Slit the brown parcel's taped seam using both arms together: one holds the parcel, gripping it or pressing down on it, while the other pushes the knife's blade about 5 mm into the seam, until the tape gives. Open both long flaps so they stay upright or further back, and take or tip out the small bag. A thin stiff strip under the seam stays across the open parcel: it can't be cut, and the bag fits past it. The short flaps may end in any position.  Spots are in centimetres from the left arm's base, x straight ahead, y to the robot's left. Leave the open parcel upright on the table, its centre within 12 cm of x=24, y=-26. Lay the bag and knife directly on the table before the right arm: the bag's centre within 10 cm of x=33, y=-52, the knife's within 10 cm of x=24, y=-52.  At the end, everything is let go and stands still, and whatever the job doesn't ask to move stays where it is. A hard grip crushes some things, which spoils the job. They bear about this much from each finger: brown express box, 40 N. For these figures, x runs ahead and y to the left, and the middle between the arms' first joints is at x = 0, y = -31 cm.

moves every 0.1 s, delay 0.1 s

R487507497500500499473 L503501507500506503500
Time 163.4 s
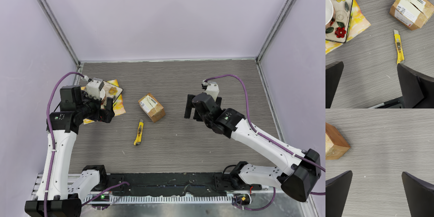C559 R529691362487562578598518502086 L428681356525567570595497469087

R474514495500501498473 L506503514500513506500
R472515495500501498480 L507502516500514507500
R468516496501503498500 L510499521502518509500
R468511499503506500500 L512492524505521509500
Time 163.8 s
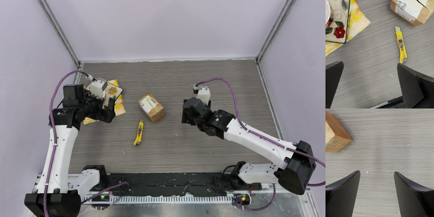C559 R522698359488566574599513505060 L429686359527572564592499462087

R471505501504506501500 L511488522507520508500
R466503502505506502500 L511485524508521508500
R464501504506507503500 L512487525507523508500
R467497504507506504500 L512487523507521507500
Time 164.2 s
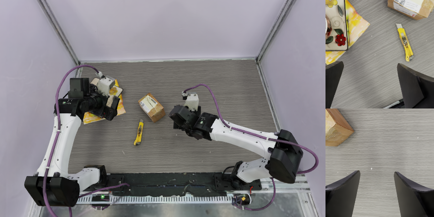C559 R513705356491568573600508504060 L430687365531575559584507447087

R464502503506506503500 L513489523506522507500
R463504503505506502500 L514490522505523507500
R467499505505506503500 L513489520505521506500
R464503504505505502500 L514492521504522507500
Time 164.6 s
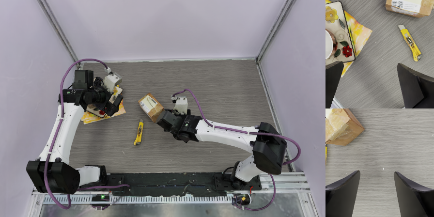C559 R501709356493567574600507503060 L433687372535577554573514433087

R466505503505506500500 L514494520504523508500
R469501504505505500500 L513492517504521506500
R466504505504505499500 L514493519503522507500
R467506505504505499500 L513494518503523507500
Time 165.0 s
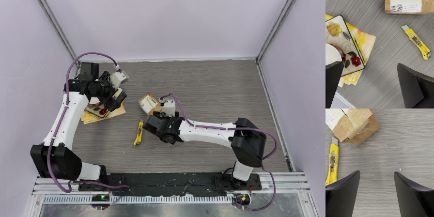C559 R491714355495567574600506501060 L435688377537579548560519422087

R472502507504505499500 L513492516503521506500
R469505507504504498500 L513495517502522506500
R468506507503504497500 L513496516502523507500
R471502508504504498500 L513494515502520506500
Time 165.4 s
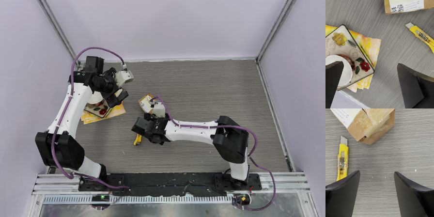C559 R481718357497567574600505499060 L437688384538582542543524413087

R470504508503504497500 L514496515502521506500
R475505506503503496500 L513496513501520506500
R474502508503503497500 L511495514501520506500
R483501506504503497500 L509495509501516504500
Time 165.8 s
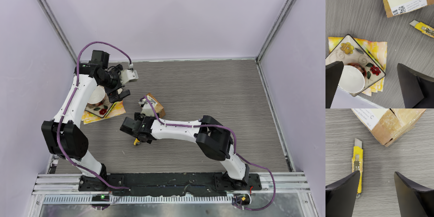C559 R470721359499568574600504498060 L440688390539585536526527407087

R488500504503503496500 L507496506501514503500
R490498504504503497500 L507495504501512503500
R488497504504502498500 L508494506501512502500
R490498503504502497500 L508495506501511502500
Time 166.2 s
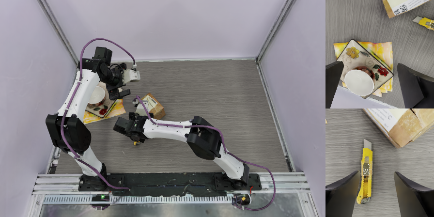C559 R465723360500568574600503497060 L441689392539586532516528405087

R492499503504502497500 L507496504500509502500
R492497503504502497500 L506496503500508502500
R494497503504502498500 L506495503500508502500
R494497503504502498500 L505495503501508502500
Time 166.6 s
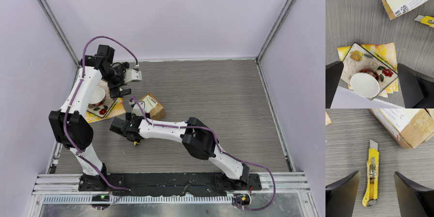C559 R463724361501568573600501497060 L442689394539587529510527404087

R494496503504502498500 L504495503501507502500
R496496502504502498500 L503495501500505501500
R499495501504502498500 L503495501500504501500
R501495500504502498500 L502495500500503500500
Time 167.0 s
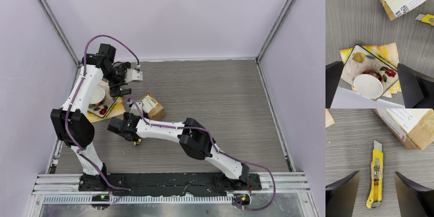C559 R461725361502568573600501497060 L442689395539588528506528404087

R501494501504502498500 L502495500
R500493502504502499500 L502495500
R500494502504501499500 L502495500
R501495501504501499500 L502496500
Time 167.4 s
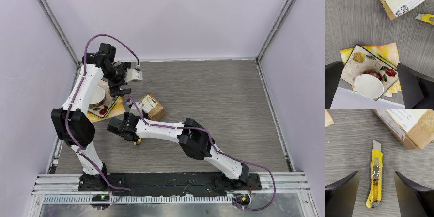C559 R461725361503567574600500496060 L442688395539588527505528404087

R501497501 L502498499
R501498501 L502499499
hold
hold
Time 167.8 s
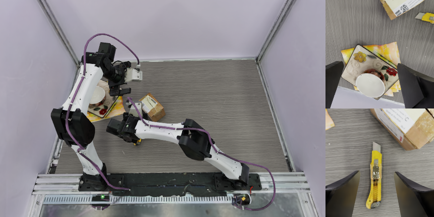C559 R461724361504565576600499495060 L442688395539588527503528404087

hold
hold
R499509500499499500486 L508504501500507503500
R498518500499498500486 L514509502500515507500
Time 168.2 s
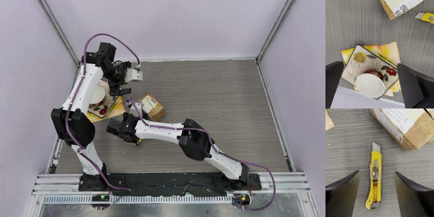C559 R461724361504565576600499495057 L443688395539588527503528404087

R497527499499498500489 L519513503500521510500
R498536499499497500500 L518516503500524512500
R498533499499497499500 L514516503501524514500
R498525499499497500500 L511514503501524515500
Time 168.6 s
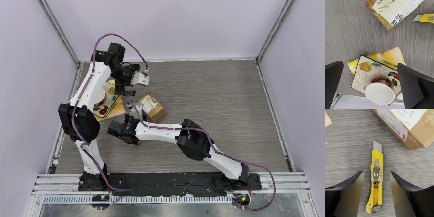C559 R461731361504565576600499495046 L451692397538591517479527406087

R497517500 L511514503502524516500
R498513499 L511514503501525516500
R499511498 L504511501501517513500
R500511498498498499500 L502510501501516513500
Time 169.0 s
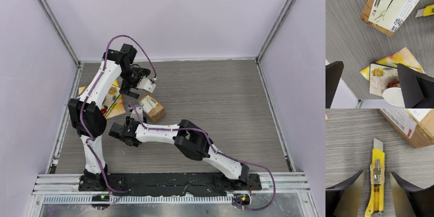C559 R460733362502564577600501496046 L459696399531594510454525415087

R501513498498498498500 L499509500501514512500
R502514498498498498500 L501508501501515512500
R502513498498498498500 L499507501500511510500
R502510498498498498500 L499507500500509509500
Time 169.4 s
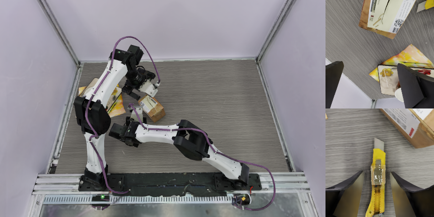C559 R460734362503564577600501496046 L461698400526596508441522422087

R502509498498498498500 L497506499500508509500
R502509498498498498500 L497506499500508509500
R502509498498498498500 L499506500500509509500
R502508498498498498500 L500507500500509509500
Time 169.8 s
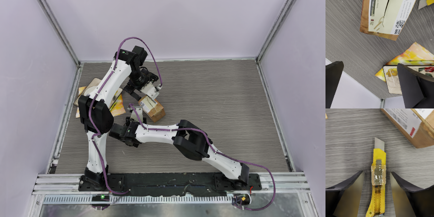C559 R460735362502564577600501496046 L463699400522597507434520427087

R502507498498498498500 L498506500500507508500
R500504498 L494504499500505507500
R500502499 L492502499500502505500
L491501499500501505500
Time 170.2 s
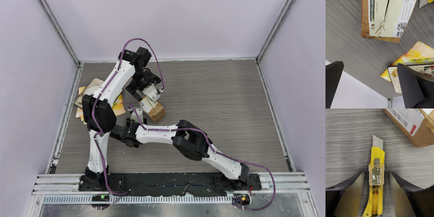C559 R460737361503565576600499498046 L465700400519598505429518432087

L491500499500500504500
L492500499500500504500
L493501499499499503500
L495500499
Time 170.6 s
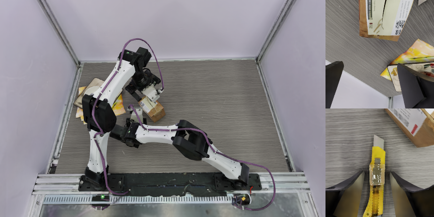C559 R460737361502565576600499498046 L464700400517598505428516433087

L497500499
hold
hold
hold
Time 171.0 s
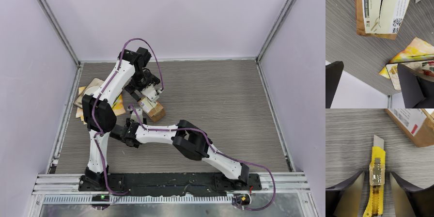C559 R460737361502565576600499498046 L463700400516599505428515432087

R500500499500500501460
R500500499500500501460
R502500499500500499465
R503500499500500498477
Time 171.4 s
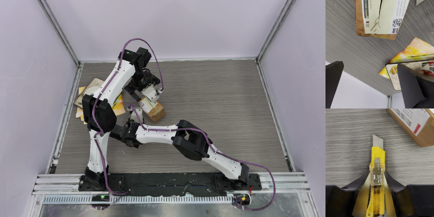C559 R459737361501565576600501498023 L463700400516599505428515432087

R503500499500500499477
R503500499500500499477
R504500499
R503500499
R504500499
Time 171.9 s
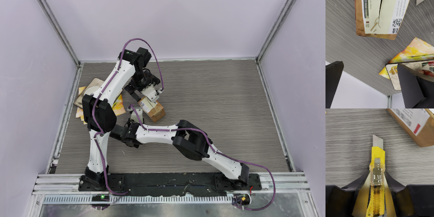C559 R459737361501565576600501498023 L463700400516599505428515432087

R504500500
R503500499
R503500499
R503500499
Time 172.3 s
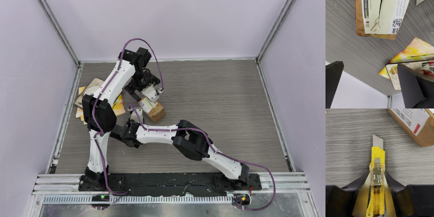C559 R460737361501565576600501498023 L463700400516599505428515432087

R503500500
R503500500
R502500500
R502500500
R502500499
R502500500
hold
R502500500
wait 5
R502492499
R503484498
R508479493500499497490
R510474489500497497490
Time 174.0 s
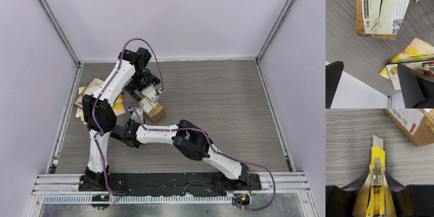C559 R462737360504566575600496498023 L463700400516599505428515432087

R514472480501493496490
R515471472502490495490
R508471473503489497490
R504469474503487497490
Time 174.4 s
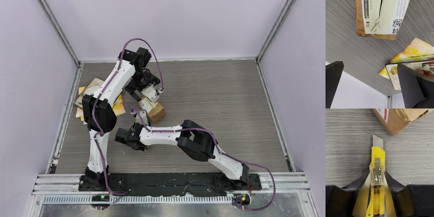C559 R473734352509568573598481506023 L463700400516599505428515432087

R506471476503486495490
R510472480503485492490
R509471483503483490490
R505470488503482489490
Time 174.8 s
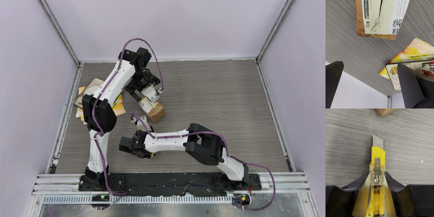C559 R481731344508569572592468520023 L463700400516599505428515432087

R504470493504481488490
R503471495504481487490
R504471496504480487490
R503471496504480486490
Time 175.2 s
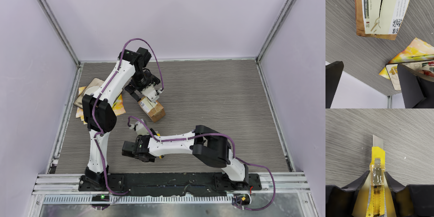C559 R486727341508569572580452537023 L463700400516599505428515432087

R504471496504480486490
R503470497504480486490 L504506497500502501500
R504471497504480486490 L507513493500504502500
R505471497504480486490 L510519489500505503500
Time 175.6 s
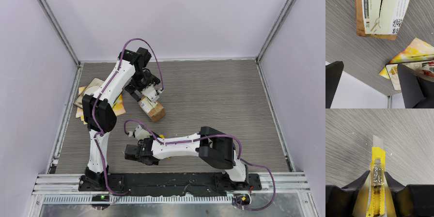C559 R492723338508570571560439552023 L464701399516599504428514432087

R505472496504480486490 L511523486500506504500
R505472496504480486490 L511516489503506503500
R505473496504480486490 L509509493506505502500
R505473496504480486490 L504503499507503502500
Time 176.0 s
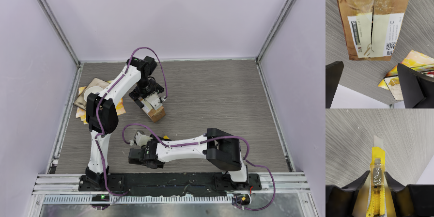C559 R497719336509570571535431563023 L468711394513599497424508436087

R505473496504480486490 L500502502507502501500
R505473496504480486490 L498502504506501501500
R505474496504480486490 L496504503505501501500
R500478499504485492490 L495500503505501502500
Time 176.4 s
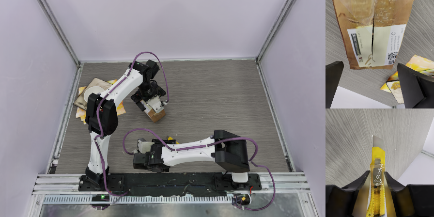C559 R502715334509570571511428569023 L469714394513599499423509437087

R498479499504486493490 L495497503505501502500
R497480500504488494490 L495494502505500502500
R498481499504488494490 L495493501504500502500
R495483499505491498490 L494494500504500502500
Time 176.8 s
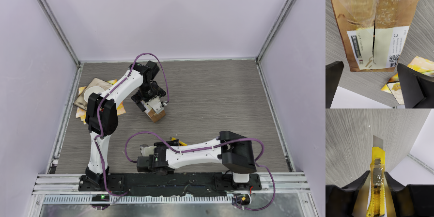C559 R506712332510569571489430570023 L469715394513599500423510437087

R494484500505492499490 L494493500504501502500
R493484500505492500490 L495493500503501501500
R494484500504491499490 L498494501
R495483499504491499490 L499498501
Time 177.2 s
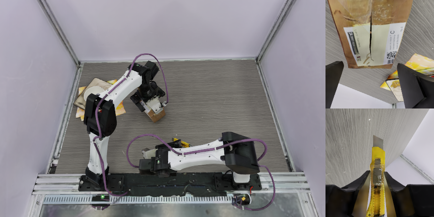C559 R508710331511569572478431569023 L468713394512599503423511437087

R495482499504491500490
R492485500504494502490 L500502500
R490487501504496504490
R488489502505498506490
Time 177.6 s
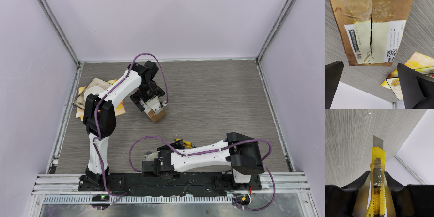C559 R510708331511569572469433568023 L468713394512599503423511438087

R487490502505498507490
R487490501505499508490
R487490501505499508490
R487491501504499508490
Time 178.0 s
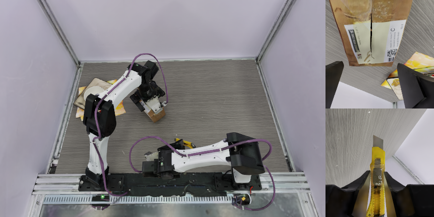C559 R510708331510568573468433567023 L468713394512599503422511438087

R488492502503500507490
R490494502502500506490
R493496501501500505490
R496498500500500503490
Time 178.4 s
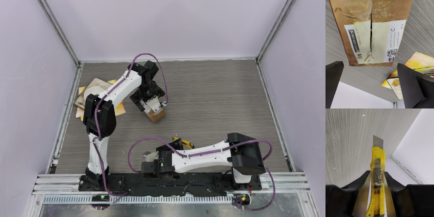C559 R508706331506566575471429564023 L468713394512599503422511438087

hold
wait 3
R504498496499495493490 L501502500
R508495493499490487490 L502504501
R512492489499485481490 L503508502
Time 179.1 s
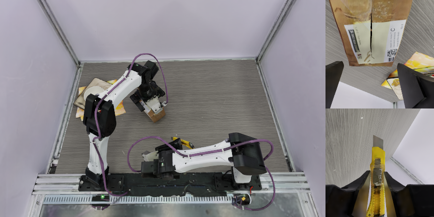C559 R507706331505566575471429564023 L468713394512599503422511438087

R516491488499482477490 L502512502
R521492489499481473490 L503520502
R524494490499481471490 L504528502
R525495491499480469490 L504534501
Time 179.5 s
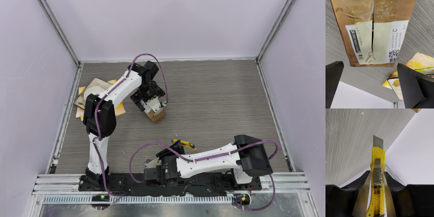C559 R508701327501565576448436557023 L468715395512599504422512438087

R525496490499480469490 L505536503
R525496490499480468490 L506536504
R524497490499482469490 L506534504
R521500493499486474490 L505527504
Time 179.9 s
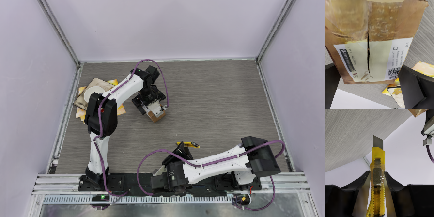C559 R512698323500564577426448544023 L469724395512599503422511439087

R521501494499487475490 L504519502
R521502494498488476490 L503512502
R521501494498489476490 L502510500
R518503495498492480490 L501510499
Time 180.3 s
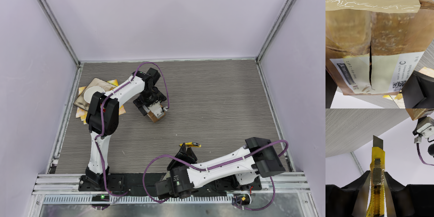C559 R514695321500564577415459533023 L470726396512599504422512439087

R518504496498493481490 L501510498
R519505496498493481490 L500510498
R520504495498491480490 L500507498
R520503494498491479490 L500503499
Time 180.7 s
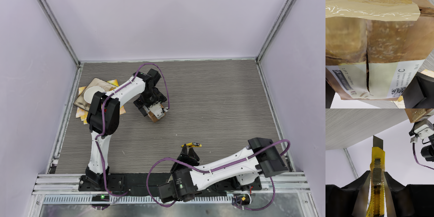C559 R516694320500564577409467527023 L470728396512599503422511439087

R518504496498493481490
R516506498499496484490
R514508500499499487490
R514508500499500489490
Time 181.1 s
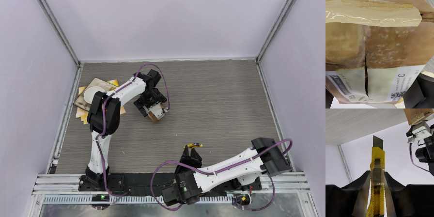C559 R517693319500564577406474521023 L470729396512599503422511438087

R513508500499500489490
R513509500499500489490
R511508500499500491490
R507505500499500493490
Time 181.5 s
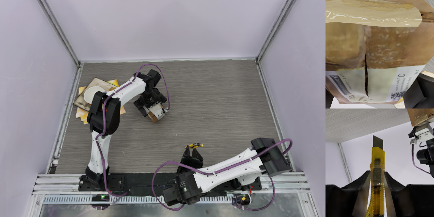C559 R519695319504564577405480522023 L470729396512599503422511438087

R503503500499500496490
hold
hold
L500499500500500500484
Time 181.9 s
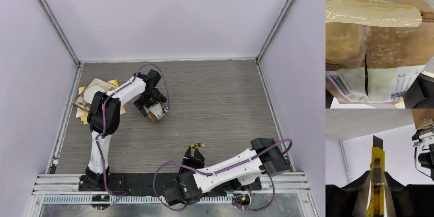C559 R520695319506565576404483522023 L470729396512599503422511438087

L500499500500500500484
L500499500500500500488
L500499500500500500491
L500499500500500500491
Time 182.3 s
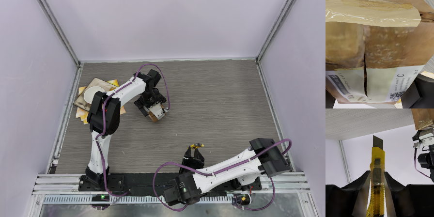C559 R520695319506564576404484522023 L470729396512599503422511438080

L500499500501500500491
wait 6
L499489500
L499479500
L507477489500495500490
L516475480501491500490
L524478470502486500490
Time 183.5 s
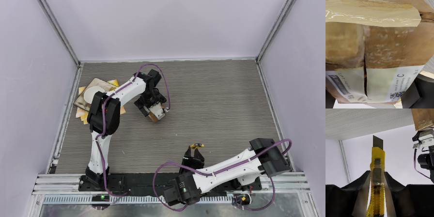C559 R520695319506564576404484522023 L471728394512599503423511437080

L526483463502483500490
L517490469501483501490
L514494471501481501490
L515495474501480501490
